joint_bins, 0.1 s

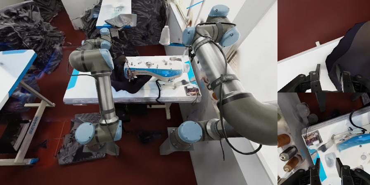R joints -83 -80 -99 -91 88 204, 432 -390 332, 0 0 -100, 30 95 0, 39. L joints -83 -140 -63 -67 91 28, 796 273 17, 0 0 -100, -36 -93 0, 40. Camera -172 -19 928, 52 1 -85, -1 -100 -2

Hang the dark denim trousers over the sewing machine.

128 128 128 128 128 128 116 128 128 128 128 128 128 2
